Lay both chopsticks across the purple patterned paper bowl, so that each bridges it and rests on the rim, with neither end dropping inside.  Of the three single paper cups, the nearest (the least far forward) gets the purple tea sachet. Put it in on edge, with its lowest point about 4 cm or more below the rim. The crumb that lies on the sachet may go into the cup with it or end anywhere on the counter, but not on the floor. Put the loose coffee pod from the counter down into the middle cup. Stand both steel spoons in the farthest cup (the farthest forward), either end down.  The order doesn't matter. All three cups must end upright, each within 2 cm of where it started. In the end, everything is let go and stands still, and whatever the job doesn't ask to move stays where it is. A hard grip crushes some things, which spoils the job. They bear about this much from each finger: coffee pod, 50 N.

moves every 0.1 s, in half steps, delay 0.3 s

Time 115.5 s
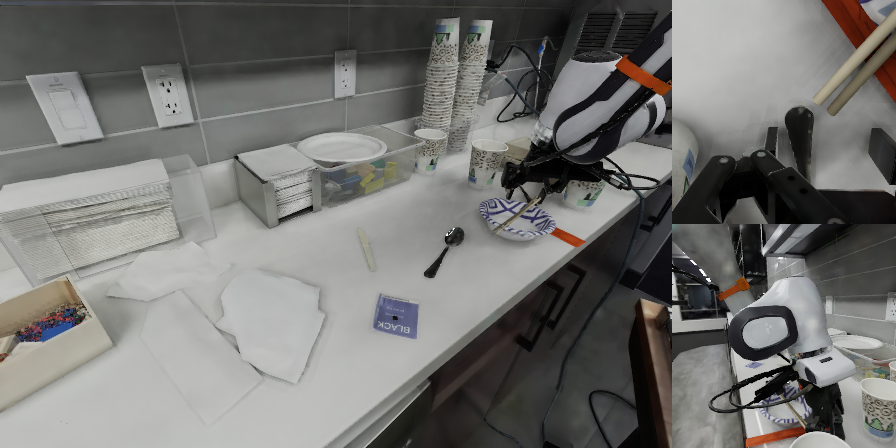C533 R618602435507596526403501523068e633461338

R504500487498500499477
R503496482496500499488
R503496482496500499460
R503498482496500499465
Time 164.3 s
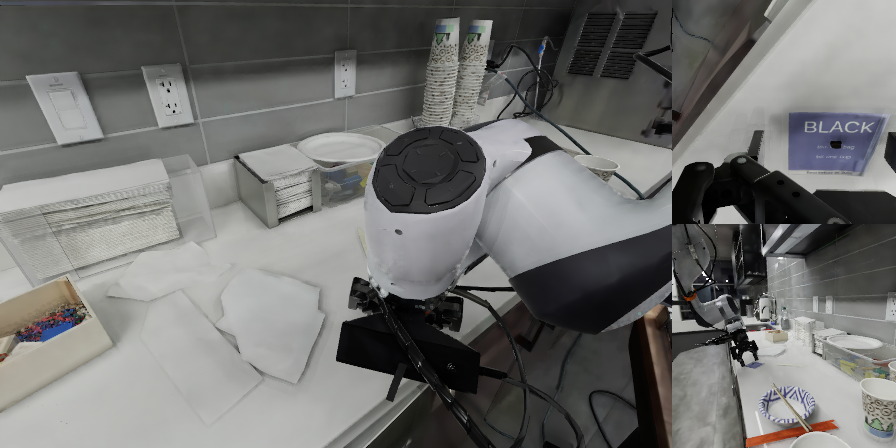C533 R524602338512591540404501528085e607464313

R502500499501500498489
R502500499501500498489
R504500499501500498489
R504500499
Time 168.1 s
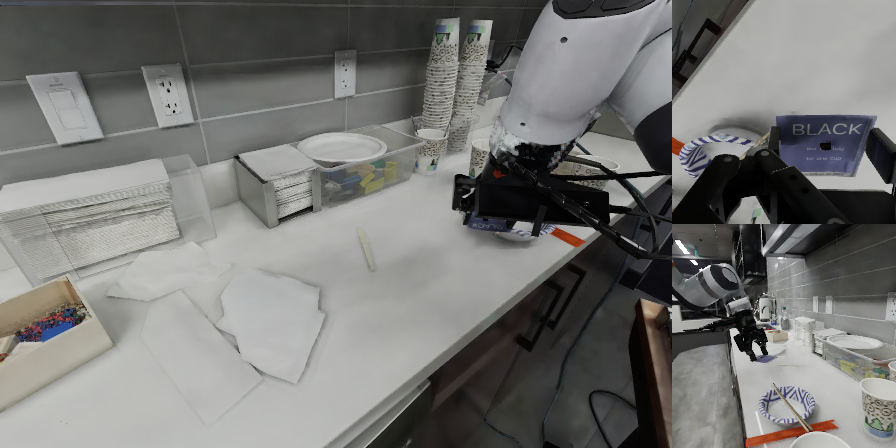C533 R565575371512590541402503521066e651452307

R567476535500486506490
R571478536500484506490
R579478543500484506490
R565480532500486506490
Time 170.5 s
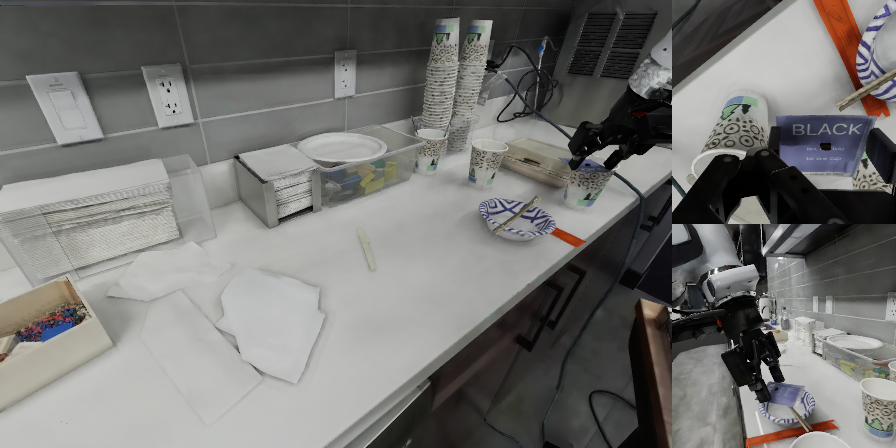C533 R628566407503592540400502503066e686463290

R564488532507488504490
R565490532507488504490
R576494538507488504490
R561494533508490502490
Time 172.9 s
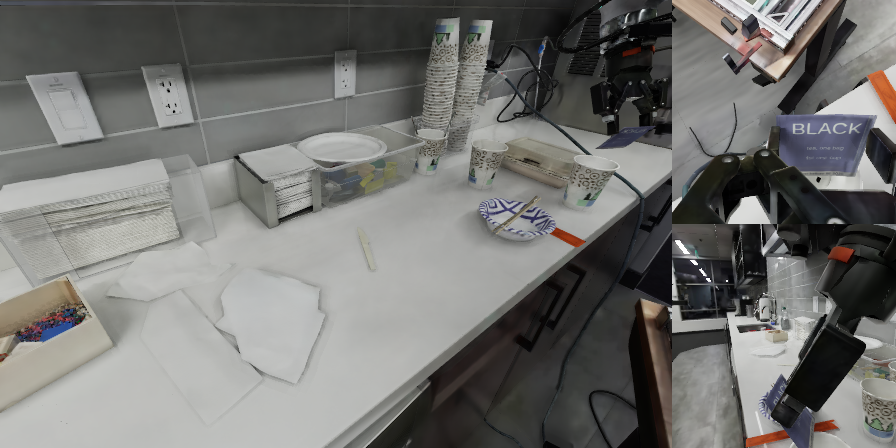C533 R650553419509583445400506493066e670467346

R486518538464506508490
R490510534465506506490
R492506533465504504490
R490510534470504503490
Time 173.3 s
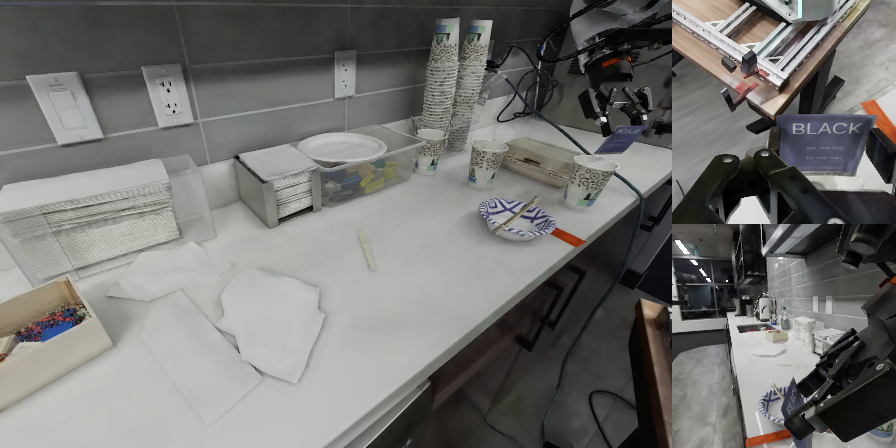C533 R650555422506567426400502493066e673483364

R487516529480506504490
R488520526488506505490
R492516519494506505490
R495512515496504505490
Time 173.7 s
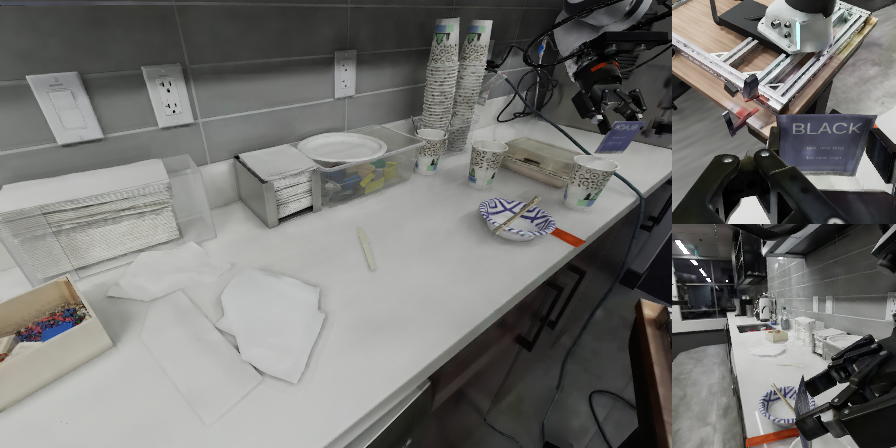C533 R650554424507555417400502493066e669494374

R497510511
R495512511
R496514507
R496512505
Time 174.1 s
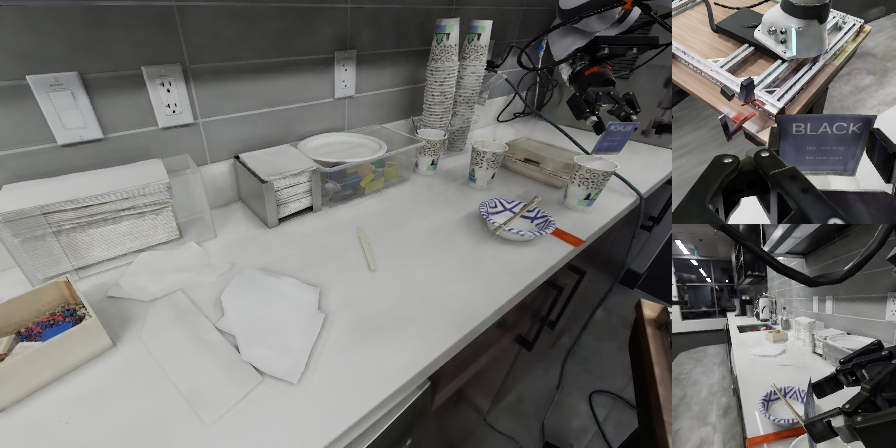C533 R650554425505553416400501494066e667500377

R498506501
hold
hold
R500496500
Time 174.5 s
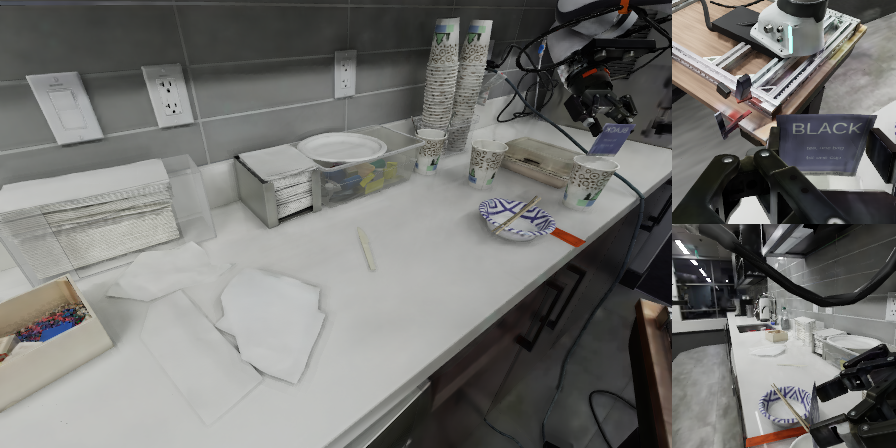C533 R649556426504553415400500495066e667502378

hold
hold
hold
hold
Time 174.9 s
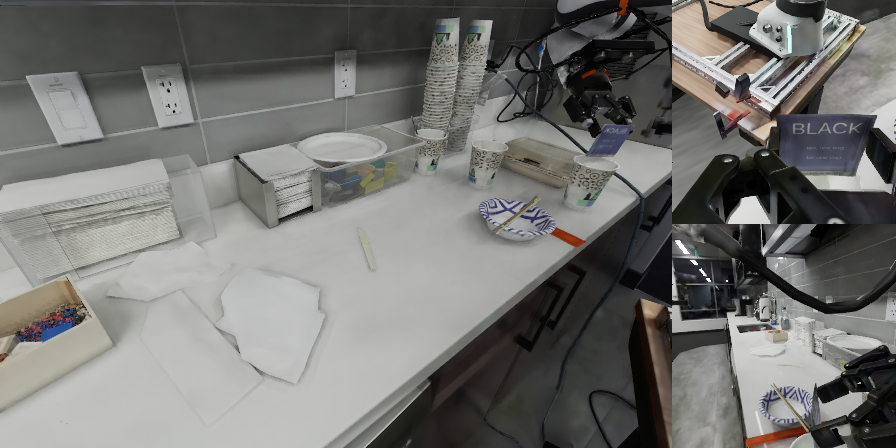C533 R649556426504553415400499495066e666502378

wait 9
R501512496
R502526494
R502540494
R502550499
R502544501
R500544500
R499542502
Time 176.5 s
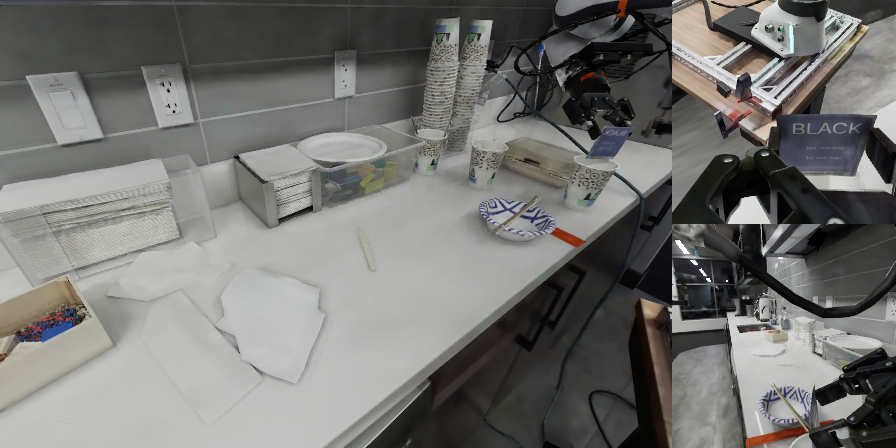C533 R649558426505552415400500494066e667503378

R499540504
R499538504
R499538504
R499538504
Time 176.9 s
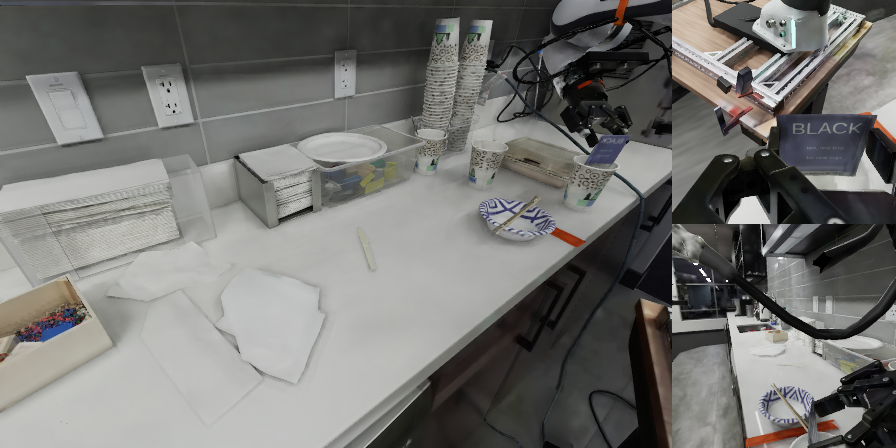C533 R649562426506552415400501494066e668503378

R499538504
R499536504
R499530504
R499524504
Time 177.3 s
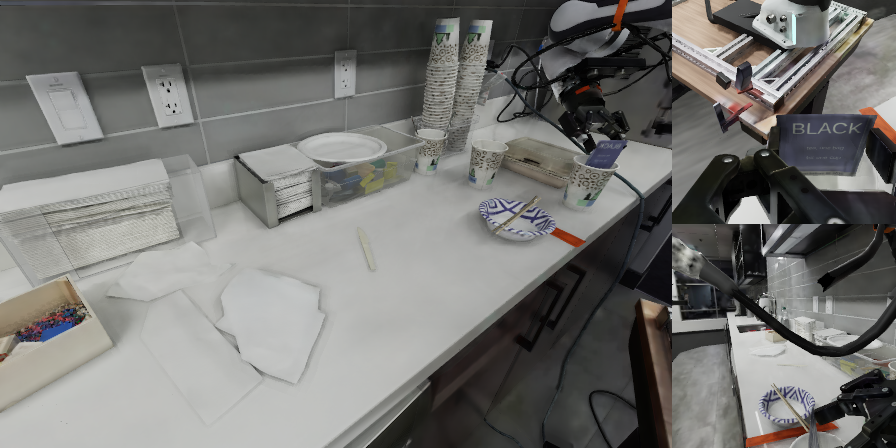C533 R649565426506552415400500494066e668504379

R499520504
R499518504
R499518504502504501515
R499516502502504501515
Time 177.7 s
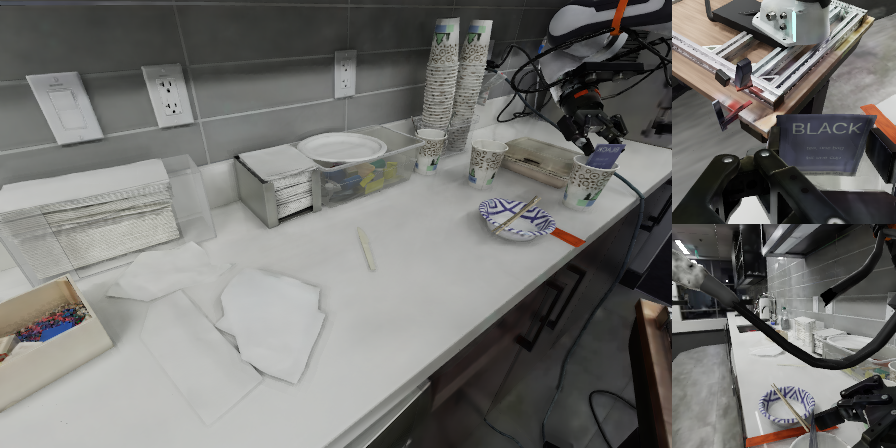C533 R649566426506552415400500494066e669505379

R498512499502502501515
R498506499500502500506
hold
R496498499
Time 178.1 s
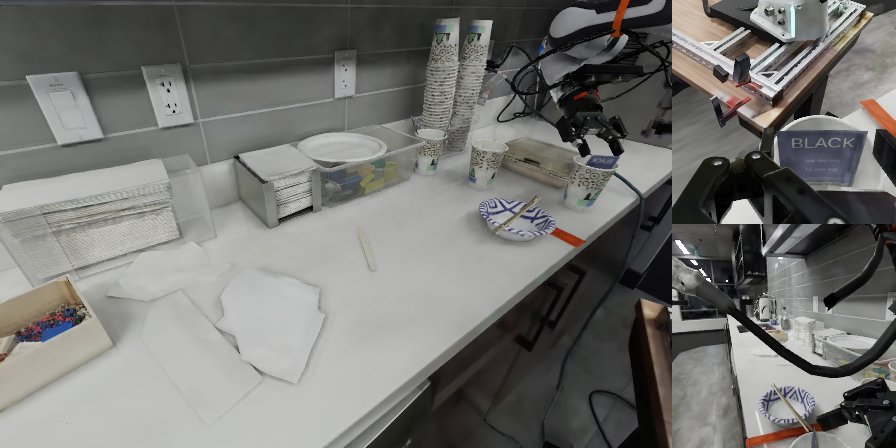C533 R649569426504553415400500495081e669505379

R496496499
R496496499
R496496499
R496496499
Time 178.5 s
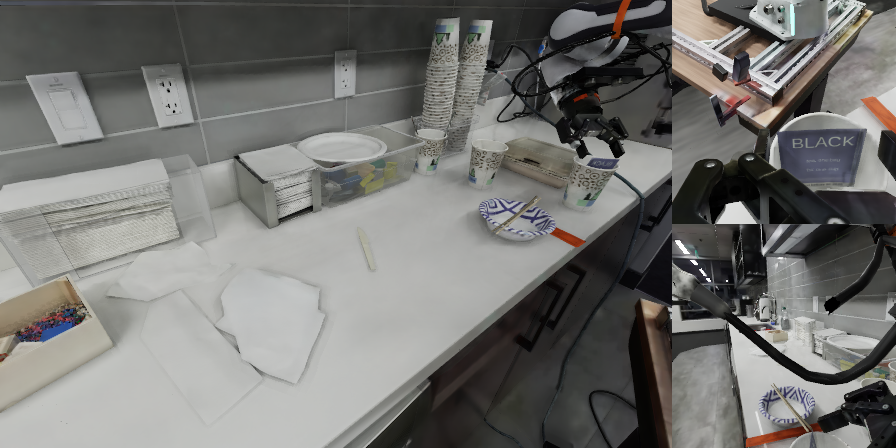C533 R649569426504553415400500495081e669505379

R496496499
R496498499
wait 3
R500474500
R500450500
R502440501510500501500
R503436503520500502500
R508430502533500502500
R509428497542500500500
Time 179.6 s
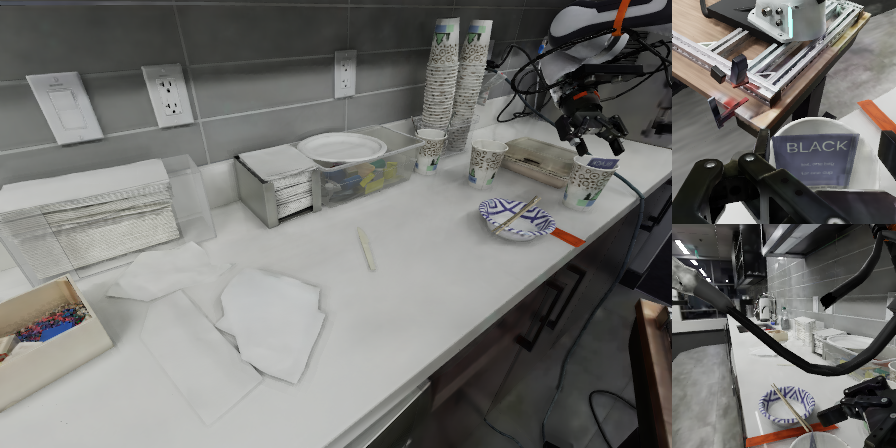C533 R648566426504554416400500495081e670503377

R513430491542500498500
R513434485540498498500
R513448483535498496500
R513460483533496495500
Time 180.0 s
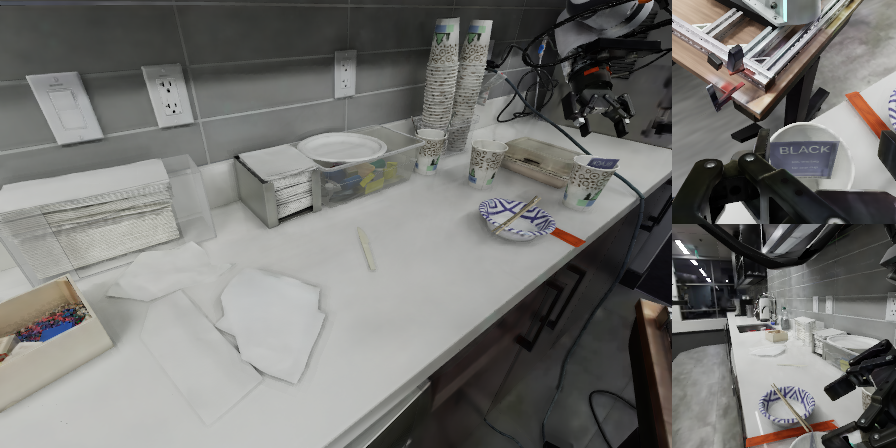C533 R647555429501568427400497497081e674492370

R513480485520496496500
R512494487511494497500
R511504491504494499500
R509508497504494501500
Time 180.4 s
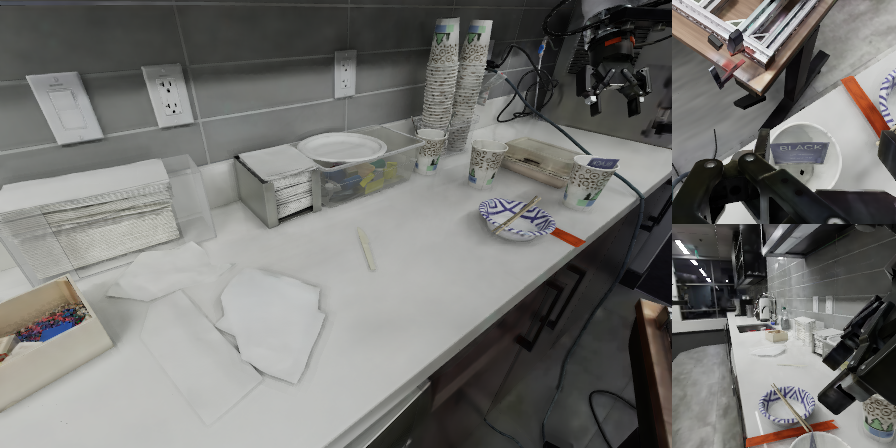C533 R648546428501580439400499498081e677480360

R511506499503494503500
R510502501503494503500
R510498501
R506496500
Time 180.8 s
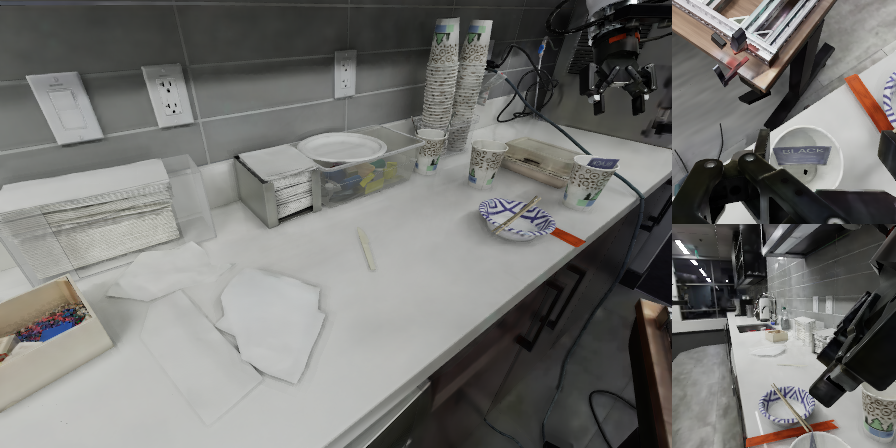C533 R648547427502580440400501497081e677477357

R504496501
hold
hold
hold
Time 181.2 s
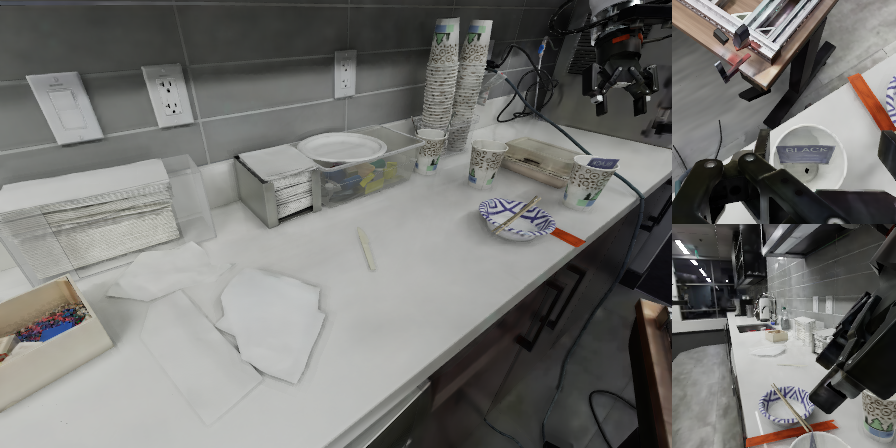C533 R649547427502581441400499495081e677476356

hold
hold
hold
hold
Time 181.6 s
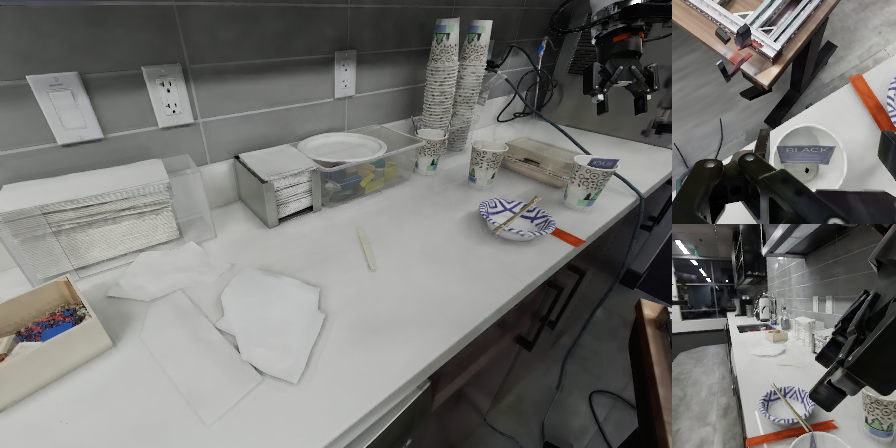C533 R649547427503581442400500495081e677476356

hold
hold
hold
hold
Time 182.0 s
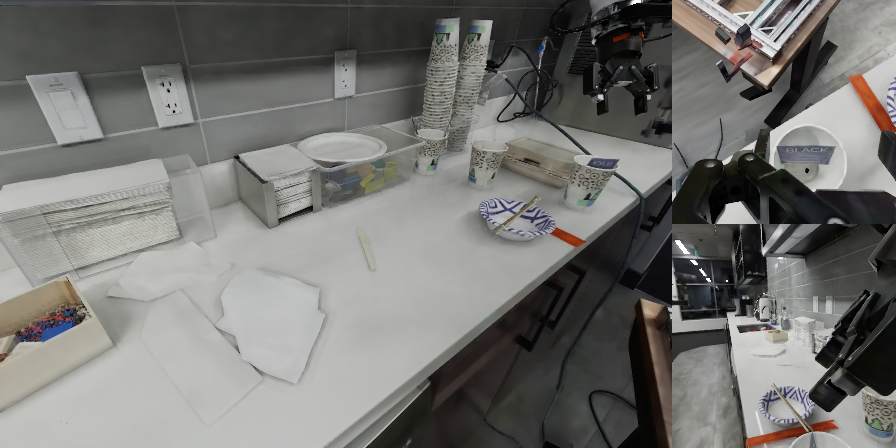C533 R649547427503581442400500495081e677476356

hold
hold
hold
hold
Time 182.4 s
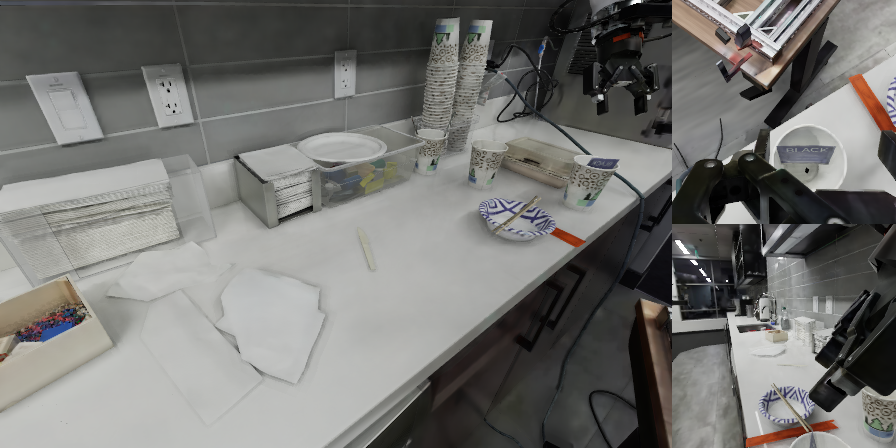C533 R649547427503581442400500495081e677476356

done
